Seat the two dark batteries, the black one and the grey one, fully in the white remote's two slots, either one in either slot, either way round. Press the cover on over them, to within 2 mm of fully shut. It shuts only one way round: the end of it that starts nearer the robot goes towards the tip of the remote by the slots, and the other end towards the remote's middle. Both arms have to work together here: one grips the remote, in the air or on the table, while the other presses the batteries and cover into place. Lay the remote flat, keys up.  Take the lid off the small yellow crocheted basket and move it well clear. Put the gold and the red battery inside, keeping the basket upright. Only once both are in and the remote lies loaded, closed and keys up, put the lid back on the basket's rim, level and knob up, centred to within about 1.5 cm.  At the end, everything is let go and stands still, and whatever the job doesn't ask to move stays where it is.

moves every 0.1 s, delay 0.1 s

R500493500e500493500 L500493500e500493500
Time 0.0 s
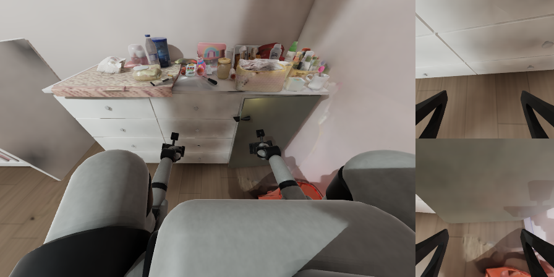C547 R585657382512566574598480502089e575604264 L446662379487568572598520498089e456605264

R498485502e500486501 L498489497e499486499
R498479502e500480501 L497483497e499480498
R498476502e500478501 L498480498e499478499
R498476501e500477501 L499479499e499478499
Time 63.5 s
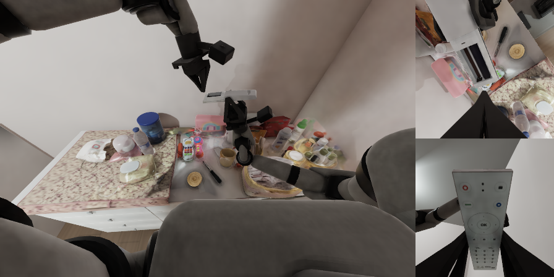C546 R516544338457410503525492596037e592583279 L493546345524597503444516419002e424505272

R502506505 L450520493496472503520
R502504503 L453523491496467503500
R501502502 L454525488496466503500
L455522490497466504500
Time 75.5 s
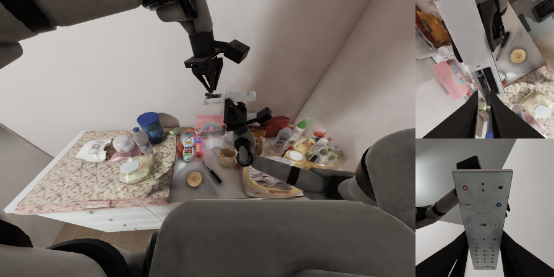C546 R516546339457410506526493596037e592583279 L504545344522597502444515418015e429505278

L502498500
hold
hold
hold
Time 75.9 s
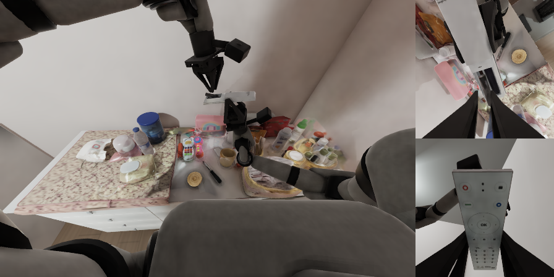C546 R516546339457410506526493596037e592583279 L505545344523597502444515419015e429504278

L491499502500500500485
L482499504500500500485
L476503506499500500495
L471507508
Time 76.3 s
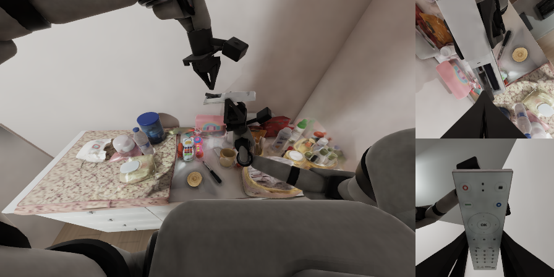C546 R516546339457410506526493596037e592583279 L503544345523597504442517420000e428505277

L481514504
L490515502e499498495
L499511500e502495497
L502505500
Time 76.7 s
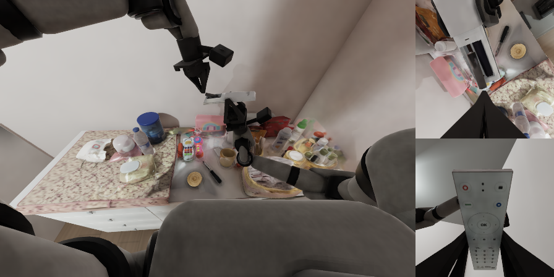C546 R516546339457410506526493596037e592583279 L496549346523597501443515419000e426505275

L507496499
L508497498
L507498498
L508498497
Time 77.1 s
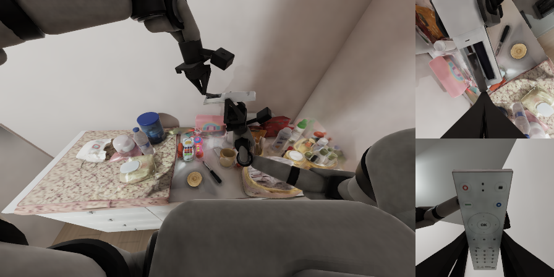C546 R516546339457410506526493596037e592583279 L498549347523597502444515419000e427505275

L507499497
L506500496e503495498
L505500496e502495498
L505499497
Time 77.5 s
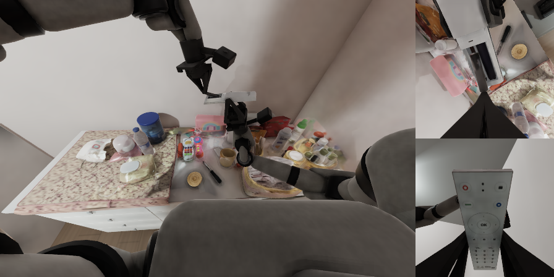C546 R516546339457410506527493596037e592583279 L498549347523597503445515418000e427504275

L504500497
L504500497
L504501497
L504500497
L504500498
L503500498
L503500498
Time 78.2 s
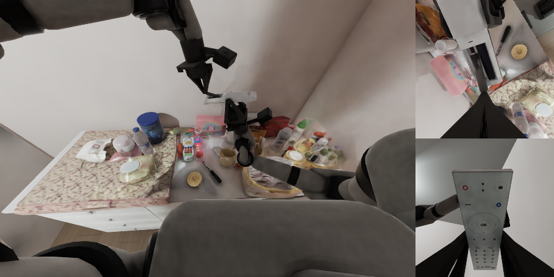C546 R517546339457410506527493596037e593583279 L499549347523597503445515418000e428503275

L503500498
L503499498
L503499498
L503500497
L503500498
L503500498
L503500498
L497500499500496499500
L492500500500491498500
L493500500500492498522
L494499501500496500522
L495499501501498500518
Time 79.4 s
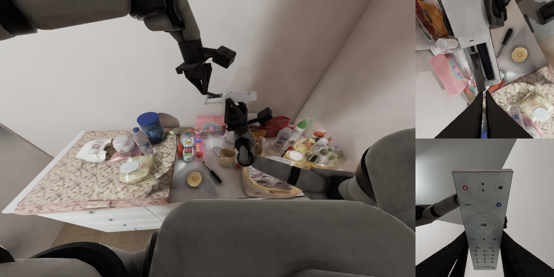C546 R517546340457410506527493596037e593583279 L498549346525597504450517415011e427503274

L496499501
L496498502
L496498502
L496498502
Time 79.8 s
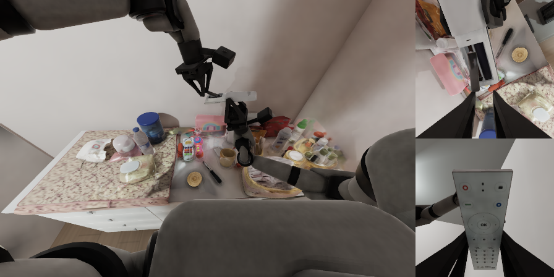C546 R517546340457410507528494596037e593583279 L498549346525597505450517415021e427503273

L497498501499493500500
L499498501497488500500
L503498499496486500500
L507498498496486500500
L510498497498492500500
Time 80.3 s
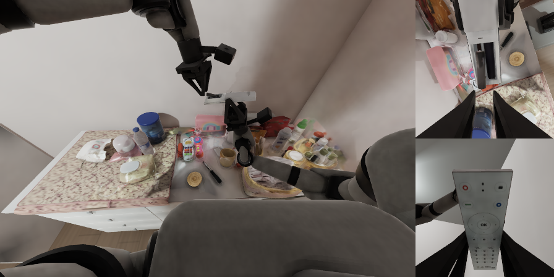C546 R517546340457410506527494596037e593583279 L498548346525597505463514408021e428502273

L512497496
L507499498
L502499500
hold
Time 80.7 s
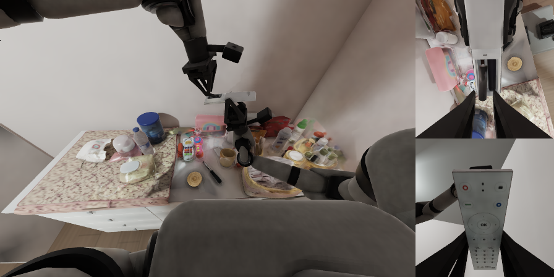C546 R516546340457410506527494596037e593583279 L502548345525597505469513406021e430501275

hold
L499501501
L500503502
L500505502
L501505502
L500503502
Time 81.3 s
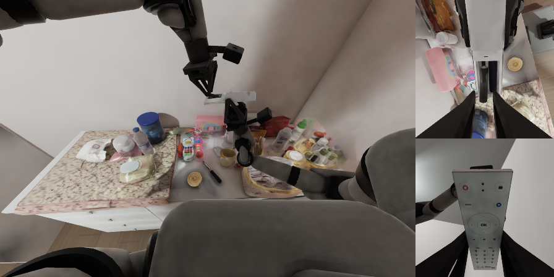C546 R516546340457410506527494596037e593583279 L502548345525597505469513406021e430501275

L499501501
L499501501
L498501501
L498501501500500500486
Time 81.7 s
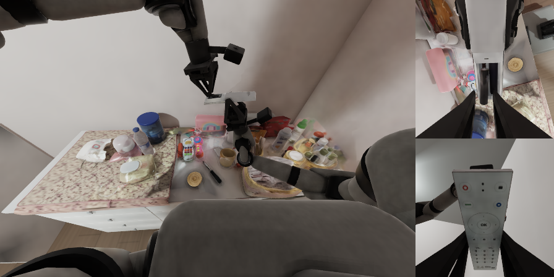C546 R516546340457410506527494596037e593583279 L502548345525597505469513406021e430501275

L499501501500500500486
L499500501500500500493
hold
hold
